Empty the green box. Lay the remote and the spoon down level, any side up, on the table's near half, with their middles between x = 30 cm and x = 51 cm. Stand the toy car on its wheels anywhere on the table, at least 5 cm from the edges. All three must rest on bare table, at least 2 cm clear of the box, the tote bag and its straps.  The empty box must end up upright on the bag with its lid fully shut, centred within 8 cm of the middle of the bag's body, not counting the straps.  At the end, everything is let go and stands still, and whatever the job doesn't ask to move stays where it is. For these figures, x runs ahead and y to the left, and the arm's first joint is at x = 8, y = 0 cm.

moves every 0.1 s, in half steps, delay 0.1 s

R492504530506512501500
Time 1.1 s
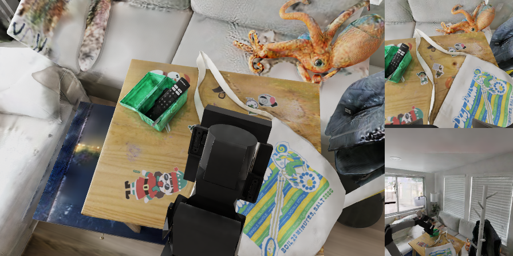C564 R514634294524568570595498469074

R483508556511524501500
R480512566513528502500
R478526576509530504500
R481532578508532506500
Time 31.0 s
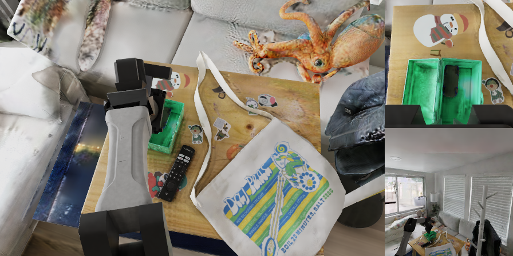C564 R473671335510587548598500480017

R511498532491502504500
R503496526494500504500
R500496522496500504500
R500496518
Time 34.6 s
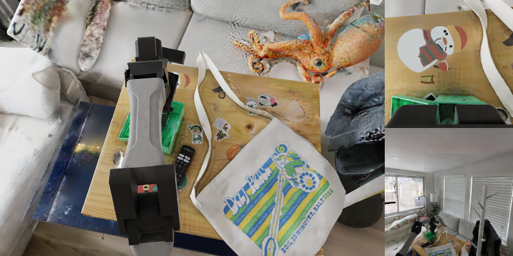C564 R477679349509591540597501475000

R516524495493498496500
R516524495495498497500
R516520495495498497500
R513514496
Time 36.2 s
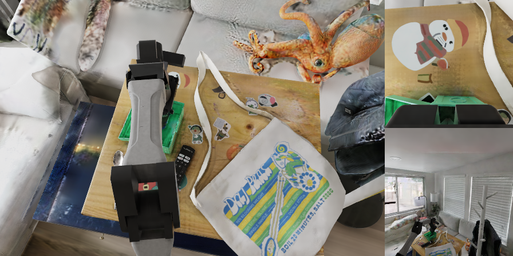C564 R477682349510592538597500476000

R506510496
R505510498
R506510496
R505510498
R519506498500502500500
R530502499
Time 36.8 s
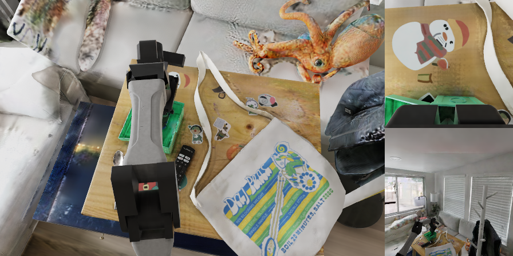C564 R478682349509592538597500477000

R532500498
R538504496502502496500
R538506495
R533506492
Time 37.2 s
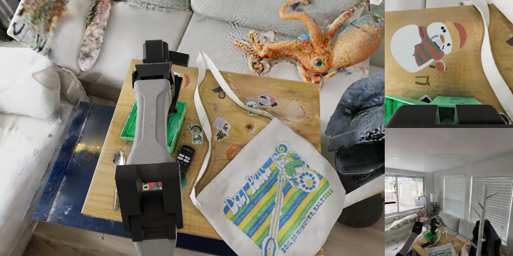C564 R479682349506592539597503477000

R535508488499504493500
R537512485496504494500
R539514479495504493500
R537514480493504492500
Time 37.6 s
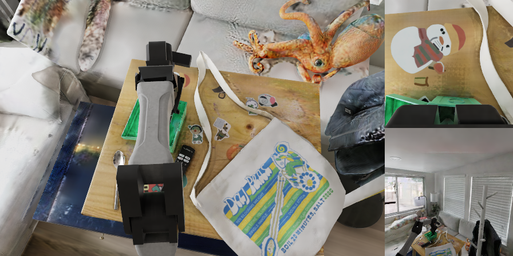C564 R480682350505591541597505478000

R533516478492506489500
R527518478490506488500
R525518477490506488500
R525516477490506488500
R525516477490506488500
R525516477490506488500
R525516477490506488500
R525516477490506488500
R525516477490506488500
R525516477490506488500
R530516475490506488500
R536514473489506490500
R539512470489506490500
R543510468489506490500
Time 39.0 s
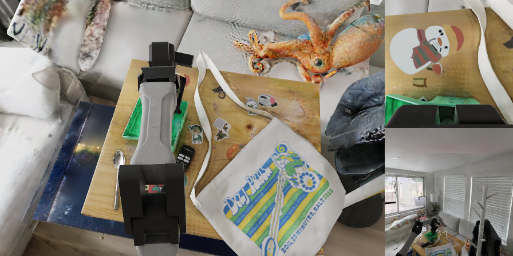C564 R481682350504591542597506478000

R539510470489506490500
R536512473488506487500
R531512473488506487500
R527512473488504487500
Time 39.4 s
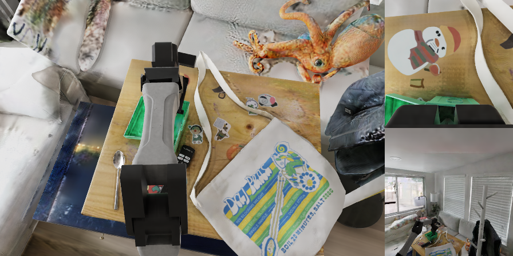C564 R482682350504590542597506477000

R527512473488504487500
R527512473488504487500
R527512473488506487500
R527512473488506487500
R527512473488506487500
R527512473488506487500
R520510483492504494500
R510506494496502498500
R510494494499502497500
R511482496502502496500
R511476496504502497500
R511470496
R518470496504504493500
R523470494503504490500
R526470493504506488500
R526470493504506488500
R525470495504506488500
R526470493504506488500
R525470495504506488500
R525472495504506488500
R525470495504506488500
R525470495504506488500
R525470495504506488500
R511468501507502495500
R496466507508498502500
R496456509511498501500
R497446510513500502500
R497434510515500501500
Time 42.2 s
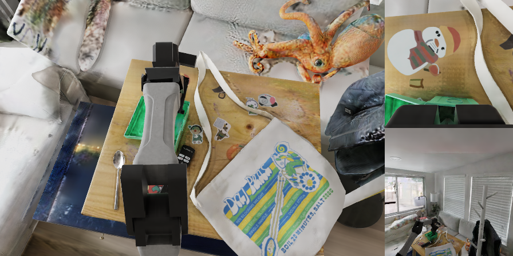C564 R483682350504590543597506478000

R496422512518500500500
R499428506513504496500
R503432504506508492500
R504434500504512488500
R503438504504510491500
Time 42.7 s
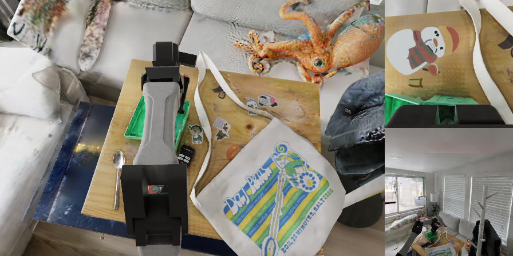C564 R484681350506590542597504477000

R496454500505508494500
R491468496502506496500
R487470498
R487470500504504500500
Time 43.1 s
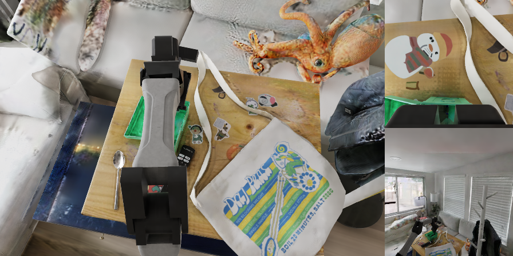C564 R486678350510590542597501475000

R486464502506504501500
R486458506508504502500
R488458505508504502500
R487460507508502502500
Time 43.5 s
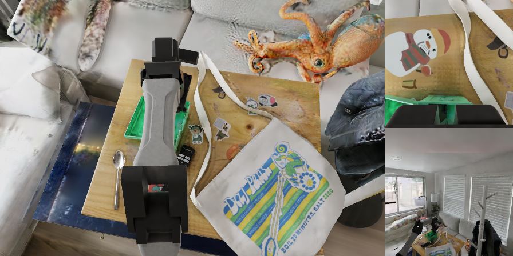C564 R486679349511591540597500474000

R488468505508502502500
R490472502
R495476502
R499476502
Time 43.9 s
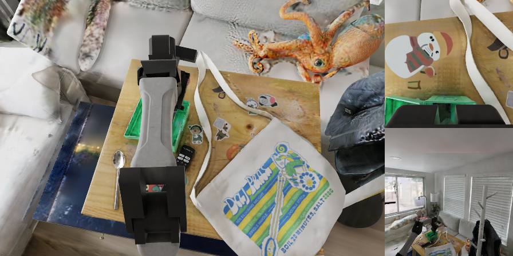C564 R484677350511590542596501473000

R502478501
R502484501
R503494499
R503504499
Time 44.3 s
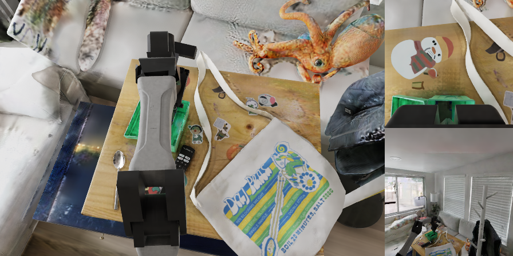C564 R484674350511589544596502473000

R503512499
R503512499
R501510498
R501510498
R501510498
R501510498
R501510498
R501510498
R501510498
R501510498
R503508499
R502506501
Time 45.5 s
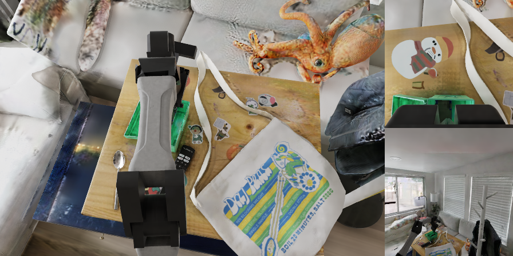C564 R484674350511589544596502473000

R500506500
R499506502
R505522498496500496500
R510536498492502494500
R510540498492502494500
R509550496489502495500
R506552496488500496500
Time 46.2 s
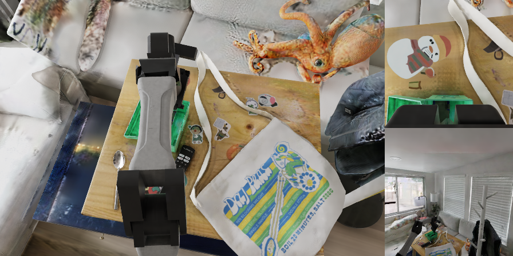C564 R485675350513590543596500472000

R504546496490500497500
R504542497492500498500
R502536496492500498500
R504538497492500498500
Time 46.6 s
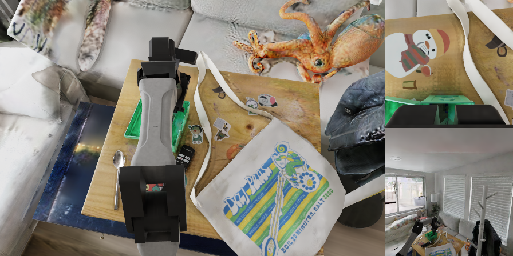C564 R485679349513591540596498472000

R502540496492500498500
R501532498494498499500
R498518499
R500516500
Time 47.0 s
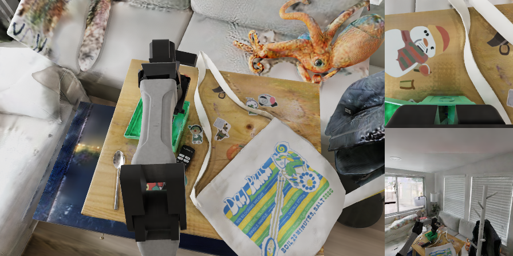C564 R485682349513591538596498472000

R500516500
R500516500
R500516500
R500516500
R500514500
R499510502
R500510500
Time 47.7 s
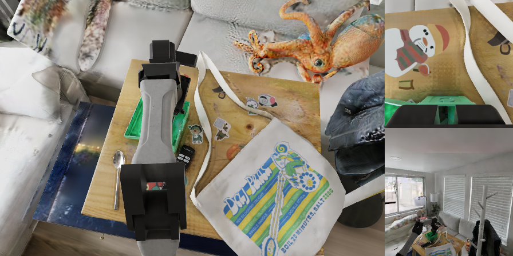C564 R485682349514592538596497472000

R500510500
R500510500
R500508500
R513504497498500495500
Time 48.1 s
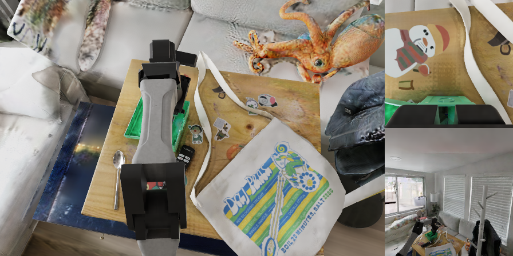C564 R485682349514592538596497472000

R525500495497500492500
R528498494498500490500
R527502491496500489500
R525502490497502492500
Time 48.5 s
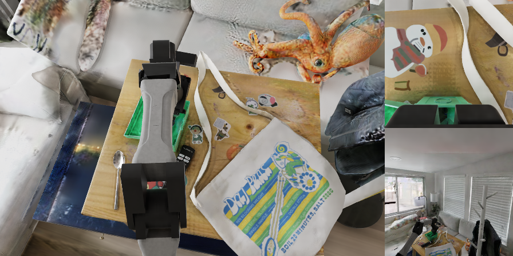C564 R487683349516592537596494473000

R523502489497502492500
R522504491499502493500
R523504494499502493500
R514502498
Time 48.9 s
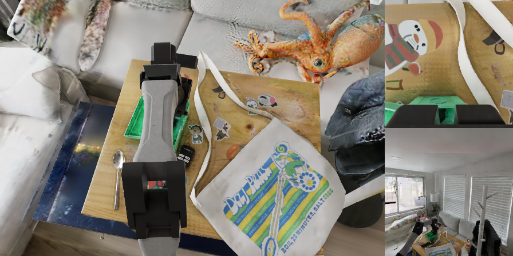C564 R488685347519592535596490473000

R505494503503500499500
R503490504
R503488504
R503486504
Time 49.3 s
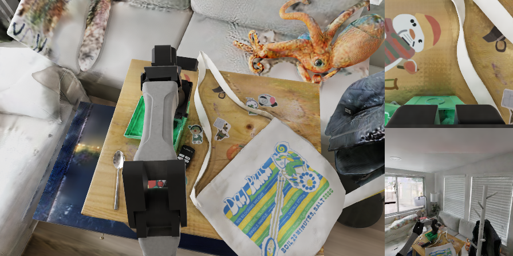C564 R489687347520592533596489473000

R503486504
R503486504
R503486504
R502484505
R504482506506500501500
R503480508506502501500
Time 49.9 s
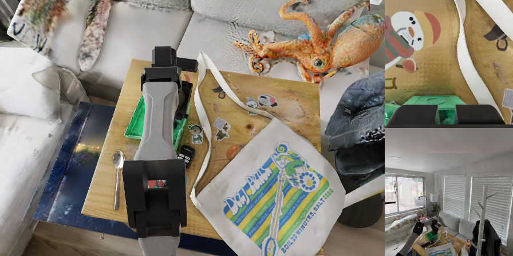C564 R489687347520592533596489474000

R502480505
R503480504
R502480505
R502480505
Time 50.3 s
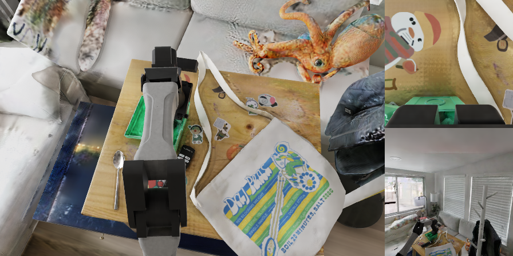C564 R489687347520592533596489474000

R501480503
R501482503
R501484503
R499490502
hold
R496506498
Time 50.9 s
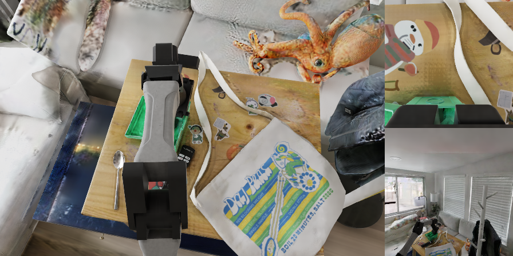C564 R490684348520591535596490473000

R496506498
R496506498
R496506498
R498506499
R498506499
R498506499
R496506498
R495482506506500501500
R492458512512500504500
R483444516520500510500
R474432521525500517500
R469436509526500524500
R466450501524500528500
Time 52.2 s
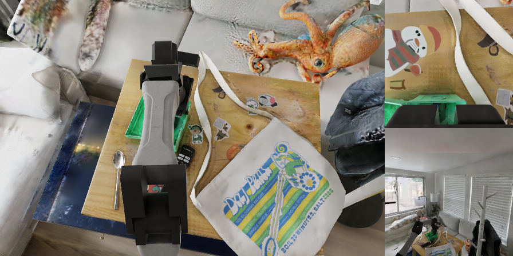C564 R488678348516590542596496472000

R472470497516500521500
R481486497510500516500
R490494497507502513500
R493498487504502509500
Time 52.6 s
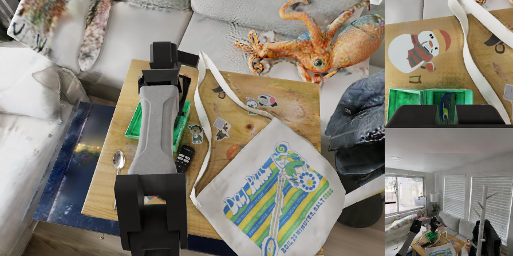C564 R484677346509589545596505472000

R496492487503502508500
R497486492505502507500
R498482495508500506500
R499484493506500505500
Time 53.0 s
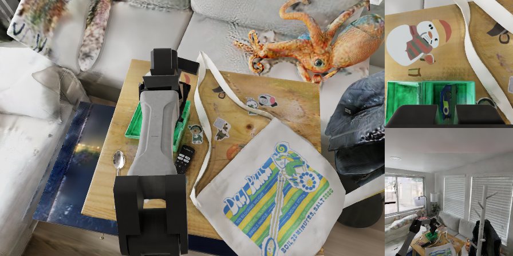C564 R483679343506590544595508471000

R498484499505500503529
R497486505504500500529
R497486505504500500523
R497486505
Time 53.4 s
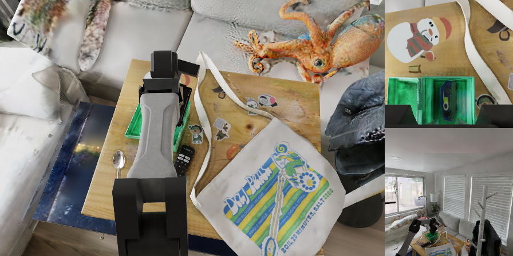C564 R483678342505590544595508471028

R499486506
R499486506
R499486506
R499486506
R500488504
R502488505
R500490504
R500494504
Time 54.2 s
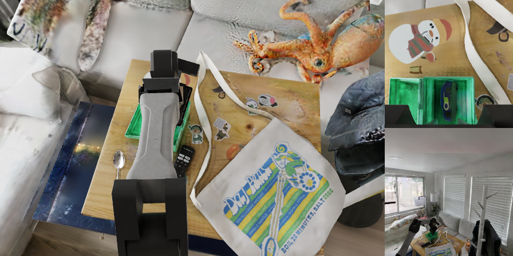C564 R483677342505589545595509471029

hold
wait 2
R506508519502498501500
R512512535504498502500
R512514539
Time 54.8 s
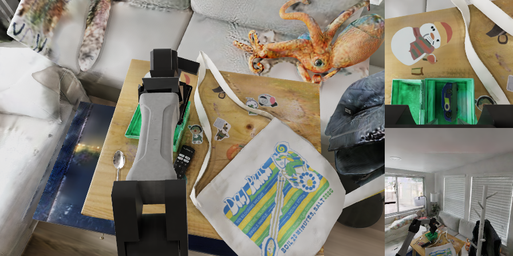C564 R483675344505588548595510472029

R515534537501498503500
R515564523493498501500
R514580516488498501500
R509580509487498500500
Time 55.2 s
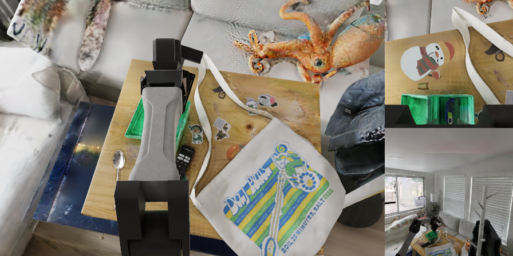C564 R484672350505585553595512471029

R506570505487496500500
R505562503488496501500
R504560502488496501500
R505560498487496500500
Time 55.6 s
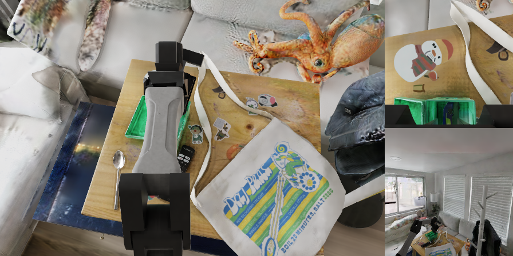C564 R485676350505586551595512471029

R503560495487498500500
R501556489485498499500
R502554487485498499500
R502554487485496499500
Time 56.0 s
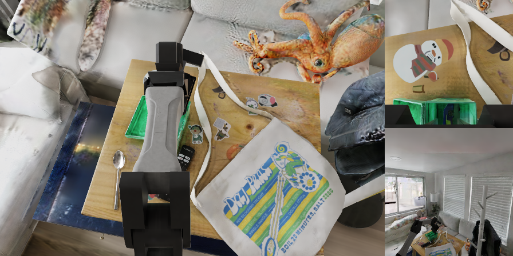C564 R485677351505586551595512471029

R502554487487496500500
R502554487487496500500
R502554487485496499500
R502554487485496499500
R502550487487498500500
R502536487489498499500
R503514490494498499500
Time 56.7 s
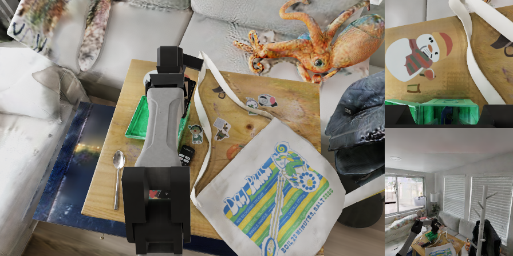C564 R484683350505588547595511471029

R501502494
R501500494
R502498496
hold
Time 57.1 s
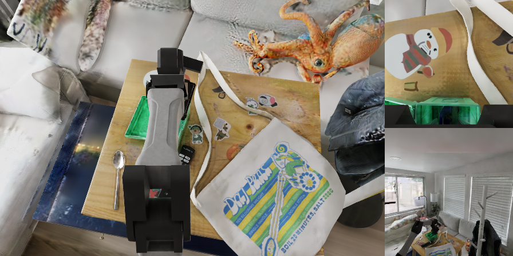C564 R484684349505589546595510471029

hold
hold
hold
R501496503
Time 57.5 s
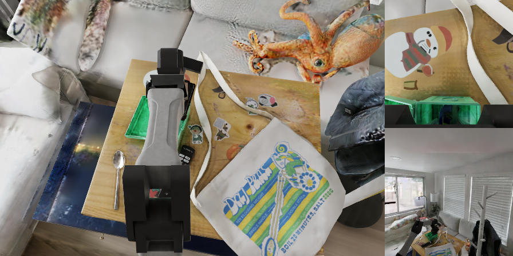C564 R484684349504589545595510471029

R509500496496500487500
R516502490491500473500
R520504487487500462500
R522510482486500457500
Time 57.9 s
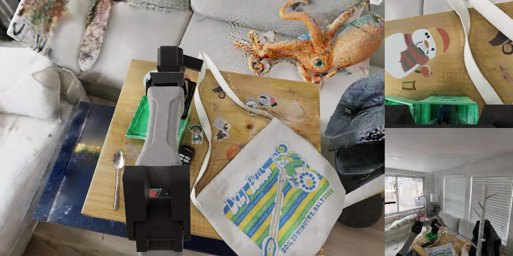C564 R486682349508589544596505471029

R514512480484498456500
R510512480484496456500
R509508487485498459500
R510506489487498460500
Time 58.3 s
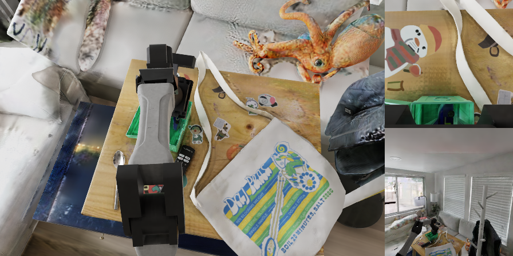C564 R488683348526589538595484473029

R504506496490498466500
R497506496493496470500
R494506499494496477500
R496504498496498485500
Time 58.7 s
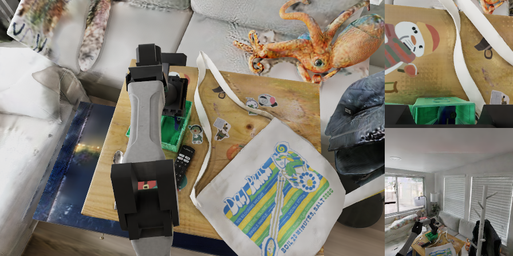C564 R489683348536586536593472475029

R498506499500500491500
R496508498499500493500
R495508497
R495508497
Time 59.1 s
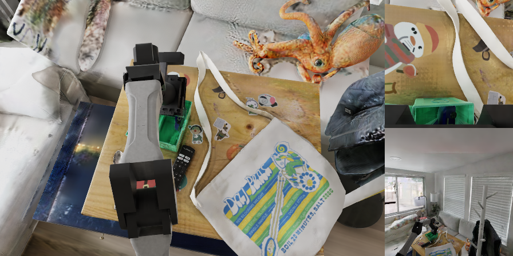C564 R489683348538585536592469475029

R495508497
R495508497
R495510497
R495510497
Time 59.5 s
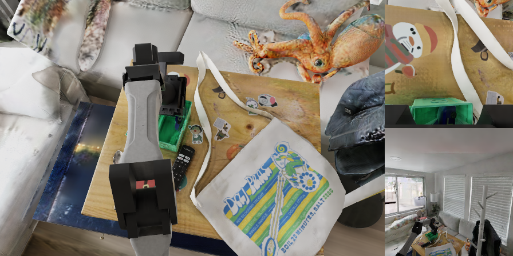C564 R490683348540585536591468475029

R495510497
R496512498
R496510500
R496510500
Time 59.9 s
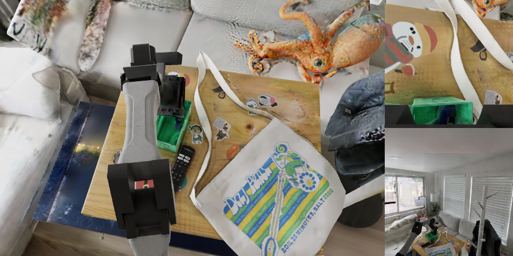C564 R490683348541584536591466475029

R494510499
R496510500
R496508500
R496508500
R496508500
R496508500498500504471
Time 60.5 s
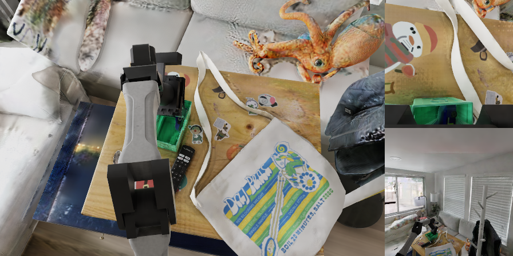C564 R490683348541584536591466475028

R496508500498500504471
R496508498498500504478
R498508499498500504479
R498508499498500504479
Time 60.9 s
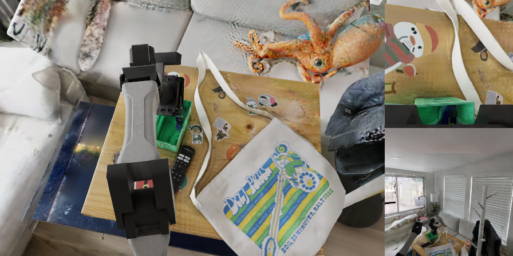C564 R489683348541584536591466475021

R498508499
R498508499
R501506498
R499506497
R501506498
R501506498
R501506498
R499506497
R501506498
R500484500504500502490
R500462504508502502490
R495440502513502502490
R491416500518502500490
R481382506531504504490
R471348513542506510490
R473350518542506510490
R482356527542506505490
